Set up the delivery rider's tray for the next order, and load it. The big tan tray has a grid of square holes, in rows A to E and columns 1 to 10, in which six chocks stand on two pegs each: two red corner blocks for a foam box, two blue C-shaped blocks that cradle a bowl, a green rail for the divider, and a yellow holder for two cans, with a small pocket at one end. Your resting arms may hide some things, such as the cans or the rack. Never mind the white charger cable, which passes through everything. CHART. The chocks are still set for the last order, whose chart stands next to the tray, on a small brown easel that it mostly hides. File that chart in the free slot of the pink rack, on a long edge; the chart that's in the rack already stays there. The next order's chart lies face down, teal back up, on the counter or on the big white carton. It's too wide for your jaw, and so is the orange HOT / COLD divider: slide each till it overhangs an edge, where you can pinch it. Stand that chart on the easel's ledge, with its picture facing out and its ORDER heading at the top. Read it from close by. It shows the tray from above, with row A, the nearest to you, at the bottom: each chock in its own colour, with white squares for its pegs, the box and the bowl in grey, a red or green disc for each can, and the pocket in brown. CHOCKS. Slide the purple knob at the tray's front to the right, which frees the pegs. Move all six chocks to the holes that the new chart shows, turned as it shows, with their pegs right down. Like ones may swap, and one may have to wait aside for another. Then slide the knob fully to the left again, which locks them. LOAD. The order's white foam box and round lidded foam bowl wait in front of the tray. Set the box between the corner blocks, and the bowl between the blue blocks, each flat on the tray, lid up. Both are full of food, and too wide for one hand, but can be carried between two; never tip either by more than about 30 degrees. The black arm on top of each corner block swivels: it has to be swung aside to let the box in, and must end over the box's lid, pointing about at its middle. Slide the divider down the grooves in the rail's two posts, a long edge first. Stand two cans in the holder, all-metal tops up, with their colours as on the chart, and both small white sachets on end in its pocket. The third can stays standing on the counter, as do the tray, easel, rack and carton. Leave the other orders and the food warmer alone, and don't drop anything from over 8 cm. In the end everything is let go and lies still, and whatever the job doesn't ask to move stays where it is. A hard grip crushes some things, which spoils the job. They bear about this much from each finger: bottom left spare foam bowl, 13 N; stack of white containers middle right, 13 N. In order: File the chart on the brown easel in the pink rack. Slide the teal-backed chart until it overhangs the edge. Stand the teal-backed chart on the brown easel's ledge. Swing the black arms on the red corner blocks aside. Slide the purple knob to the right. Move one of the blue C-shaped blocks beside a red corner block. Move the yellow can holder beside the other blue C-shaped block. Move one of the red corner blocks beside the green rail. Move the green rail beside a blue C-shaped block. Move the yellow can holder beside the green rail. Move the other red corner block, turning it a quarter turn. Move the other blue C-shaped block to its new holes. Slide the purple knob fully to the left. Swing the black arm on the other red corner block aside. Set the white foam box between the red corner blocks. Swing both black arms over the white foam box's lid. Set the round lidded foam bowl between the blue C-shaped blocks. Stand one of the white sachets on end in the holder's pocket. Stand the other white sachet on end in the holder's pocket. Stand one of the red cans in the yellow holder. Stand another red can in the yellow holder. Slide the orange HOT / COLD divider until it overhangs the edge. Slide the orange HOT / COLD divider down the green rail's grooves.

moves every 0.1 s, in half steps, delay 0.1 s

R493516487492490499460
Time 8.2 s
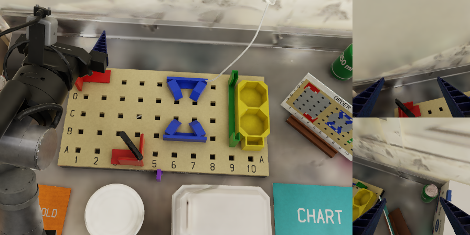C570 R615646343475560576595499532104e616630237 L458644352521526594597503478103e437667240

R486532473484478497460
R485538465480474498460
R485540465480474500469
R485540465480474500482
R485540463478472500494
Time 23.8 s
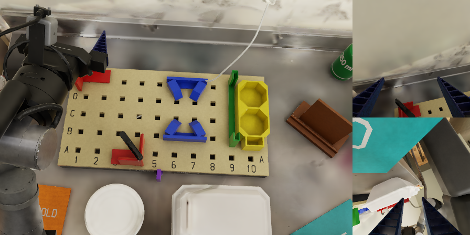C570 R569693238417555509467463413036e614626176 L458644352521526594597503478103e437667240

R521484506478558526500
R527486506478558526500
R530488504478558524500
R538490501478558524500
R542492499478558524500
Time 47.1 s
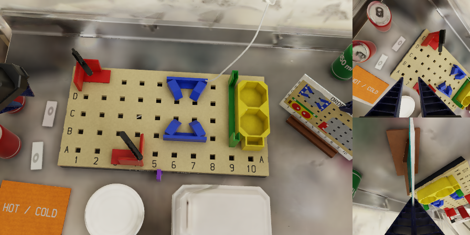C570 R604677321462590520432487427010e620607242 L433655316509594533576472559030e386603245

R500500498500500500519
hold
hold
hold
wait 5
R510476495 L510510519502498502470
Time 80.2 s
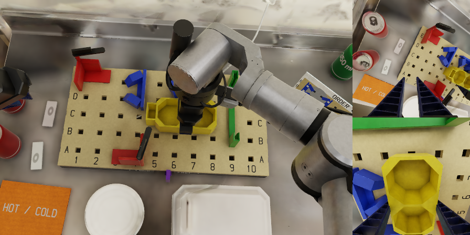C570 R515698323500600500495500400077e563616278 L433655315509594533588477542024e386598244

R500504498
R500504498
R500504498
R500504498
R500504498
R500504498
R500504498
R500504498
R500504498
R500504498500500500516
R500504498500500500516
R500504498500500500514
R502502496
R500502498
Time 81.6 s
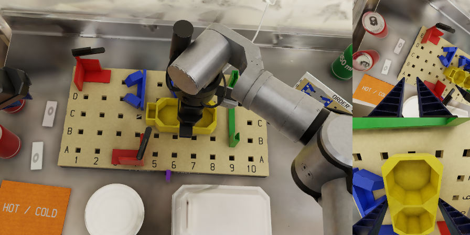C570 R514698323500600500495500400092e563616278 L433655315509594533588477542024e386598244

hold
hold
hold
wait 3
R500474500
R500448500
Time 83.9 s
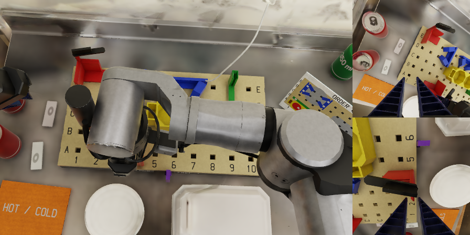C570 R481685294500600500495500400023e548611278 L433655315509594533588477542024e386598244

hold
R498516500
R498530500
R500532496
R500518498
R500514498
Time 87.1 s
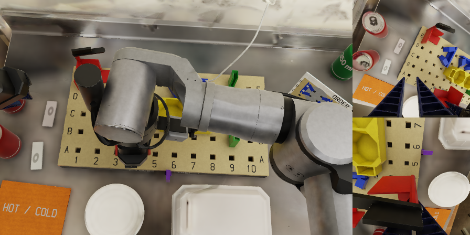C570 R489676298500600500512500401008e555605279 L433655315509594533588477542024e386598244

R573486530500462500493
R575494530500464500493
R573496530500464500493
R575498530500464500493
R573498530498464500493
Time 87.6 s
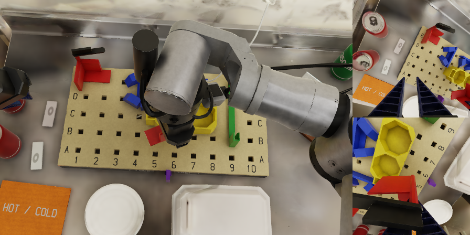C570 R508674306500600501547501412008e568603279 L433655315509594533588477542024e386598244

R575498530498466500493
R575496532500466500493
R575496532500464500493
R575496530500466500493
R575498530500466500493e531486489
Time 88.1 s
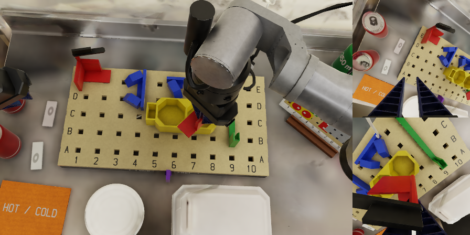C570 R527673314500600500575500433008e578602277 L433655315509594533588477542024e386598244

R575498532500464500493e527486490
R575496536500466500493
R575496532500466500493
R577500530500466500493
R577508532500466500493
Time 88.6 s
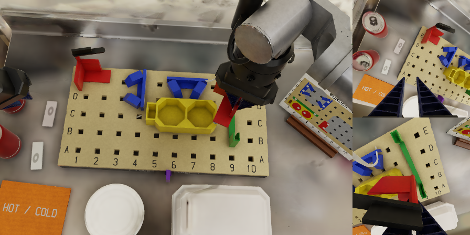C570 R546673322499600500593501464008e584601275 L433655315509594533588477542024e386598244

R577512532500466498493
R575532530500466498493
R575548528500468500493
R552562518498480500493
R527566510498490500493
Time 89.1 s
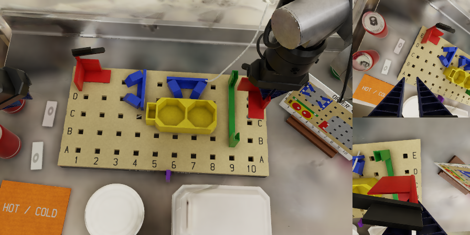C570 R564682329500600500600500493008e586604274 L433655315509594533588477542024e386598244

R508540501
R506512500
hold
hold
hold
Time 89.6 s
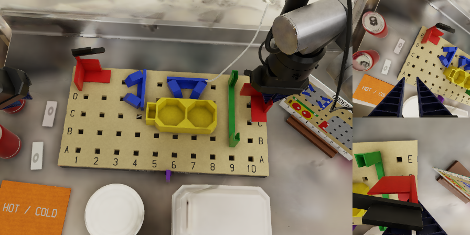C570 R565688329500600499600500495008e585608274 L433655315509594533588477542024e386598244

hold
R498506500
R500512498
R500516496
R500516496
R500520496
R502522494
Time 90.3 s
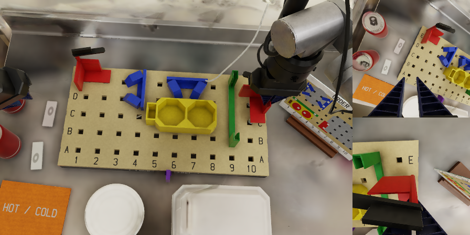C570 R565691329499600500600501495008e585609274 L433655315509594533588477542024e386598244

R502514496
R502512498
R500514500
R500518500
R500516500
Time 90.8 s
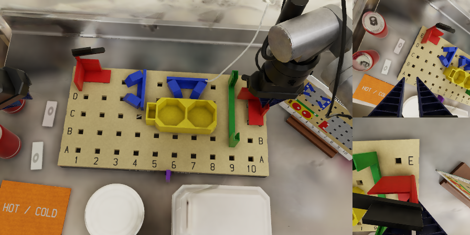C570 R564694330499600500600501495008e585611274 L433655315509594533588477542024e386598244

R502514500
R502508500
R502504498
hold
hold
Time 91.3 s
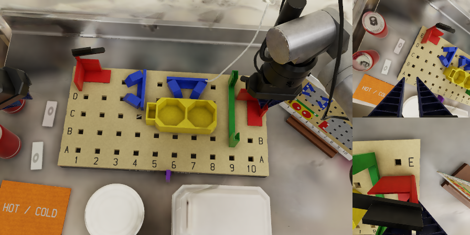C570 R565696329500600500600500495008e584612274 L433655315509594533588477542024e386598244

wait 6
R500500500500500500516
R500500500500500500516
R500500500500500500512
hold
hold
hold
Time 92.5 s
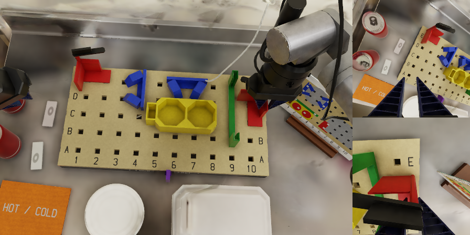C570 R565696329500600500600500495023e585611274 L433655315509594533588477542024e386598244

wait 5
R500474500 L500500500498486494500
R500448500 L500500500497472490500
R492434497504500500508 L500500500497468488500
R483436487506500500508 L500500498497468488500
R456456455512496499505 L500500498497468488500
R434476431520496500500 L502500498497468488500
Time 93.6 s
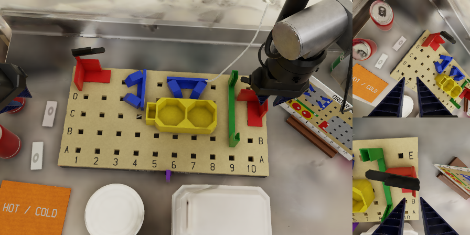C570 R561683325501600504600500492030e591605271 L433655315509594533569470566024e385597243

R423490414520494500500 L502502498497468488500
R422490410520494498500 L502500498497470488500
R438510429516492499500 L502500498498484494500
R456530447510494499500e506526496
R480524472e502524498
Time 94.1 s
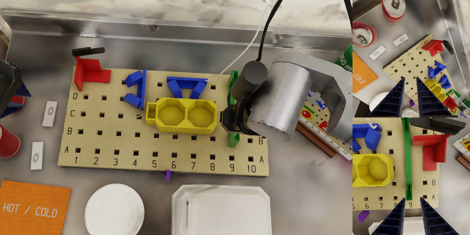C570 R546684307502598521600500494031e600603266 L433654315509594533553467578024e385596242

R489506489
hold
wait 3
R500516504
R500530506
R498534504
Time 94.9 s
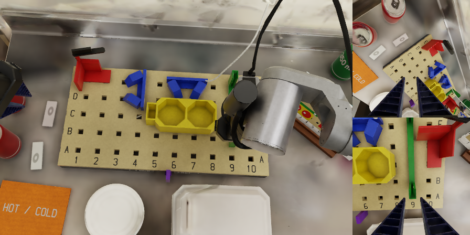C570 R544687307501598521600500495031e600606266 L433655315509594533553467578024e385596242

R498520502
R500516502
R500518502
R498520502
R498518502
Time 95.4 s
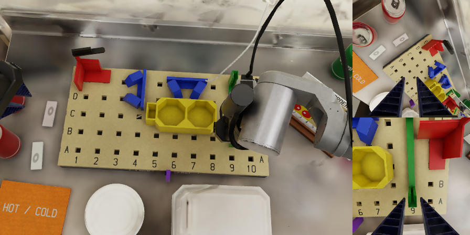C570 R544692308501598521600500495031e599609266 L433655315509594533553467578024e385596242

R500516502
R500516502
R498514502
R498508500500500502469
R498504498500500502469
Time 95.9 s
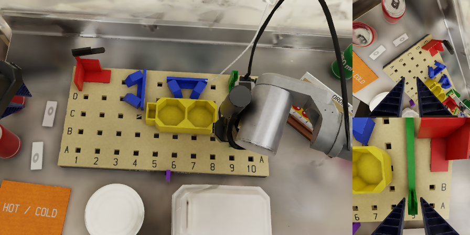C570 R544695308501598521600500495017e598610266 L433655315509594533553467578024e385596242

R500502498500500500483
R500502500500500500486
R500500500500498500486
R500500500500500500486
hold
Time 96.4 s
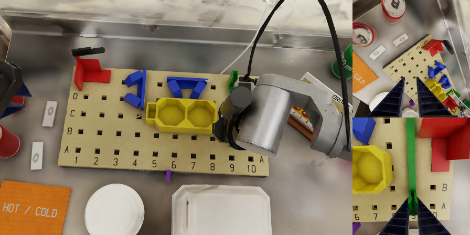C570 R544695308500598521600501495015e598610266 L433655315509594533553467578024e385596242

hold
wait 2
R498490502
R498480506
R498468506
R498460506
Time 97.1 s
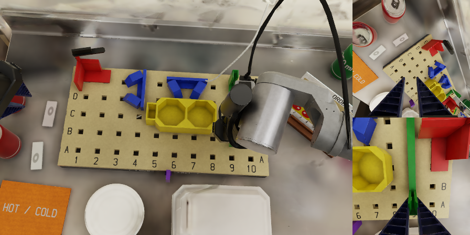C570 R544692308501598520600500495015e598609266 L433655315509594533553467578024e385596242

R498452506
R498448504
R482438505502486500490
R464428507502472500490
R437440511502454500490
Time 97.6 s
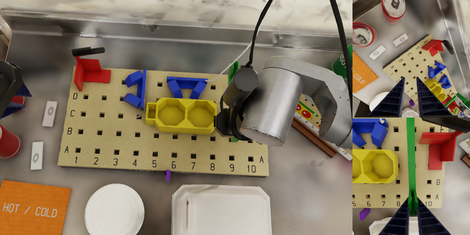C570 R541679308499598520600500505015e596604268 L433655315509594533553467578024e385596242

R419460511502442500490
R412476509500438502490e448508528
R417484511500438502490e446514526
R414490509500440502490
R414492507502438500490
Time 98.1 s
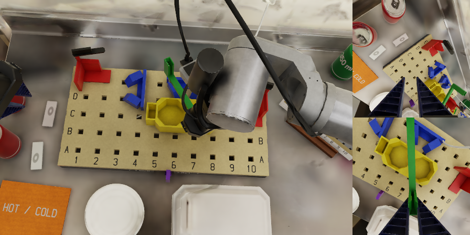C570 R520673310488598516581501559015e584604274 L433655315509594533553467578024e385596242

R414494509502438502490
R416496507500438502490
R416502509500440500490
R414508509500440500490
R418530509500442500490
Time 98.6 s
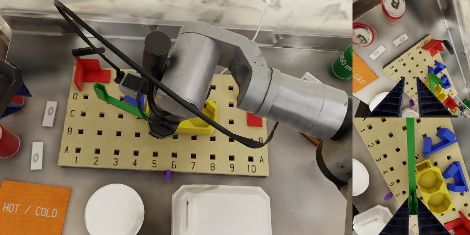C570 R498674311480598506532501595015e566606279 L433655315509594533553467578024e385596242

R422548508502446500490
R452558506500466500490
R476556504500484500490
R494536504
R496510498
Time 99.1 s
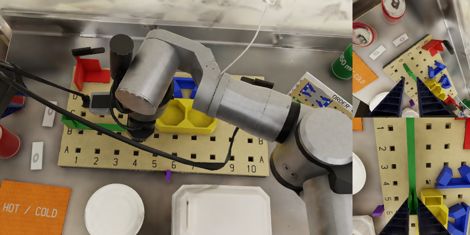C570 R486687312480598500504500600015e553611279 L433655315509594533553467578024e385596242

hold
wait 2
R498504500
R500512500
R500516498
R500516498
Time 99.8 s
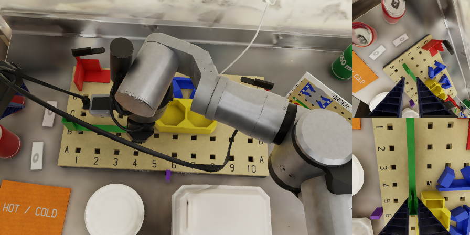C570 R487688312479598501505500600015e553612279 L433655315509594533553467578024e385596242

R500518496
R502520498
R502514496
R500514498
R500516500
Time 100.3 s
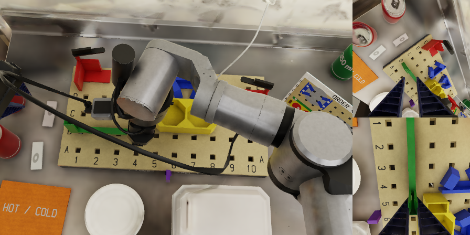C570 R486692312479598501504500600015e553614278 L433655315509594533553467578024e385596242

R500516500
R500516500
R498514500
R498508498
hold
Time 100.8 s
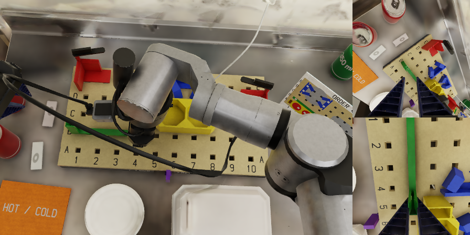C570 R486695312479598501504500600015e552615278 L433655315509594533553467578024e385596242

hold
hold
R500502500500500502517
R500502500500500502517
R502500500500500500513
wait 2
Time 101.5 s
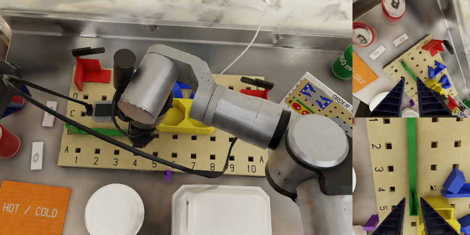C570 R486695312479598501504500600030e553615278 L433655315509594533553467578024e386598244

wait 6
R506476500 L505514514500512506500
R510452499 L512530527499526512500
R516440505500500502540 L517536531497532512500
R525442506500500504540 L517534535499532512500
R556474522501500512540 L515536535499530512500
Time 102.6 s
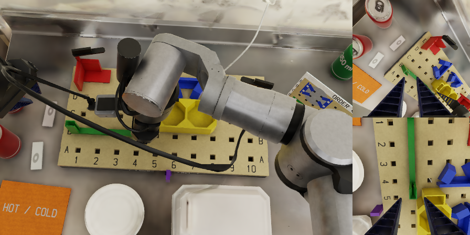C570 R491685313478598501505500600063e560612278 L436661321507595531572474564024e390604251

R581504532501500518529 L515538533497530512500
R599524534500502520517 L515538533497532512500
R591522531500500522506 L515536533497532512500
R579518528499502516500 L515536533495532512500
R562514523499502514500 L515536535497532512500
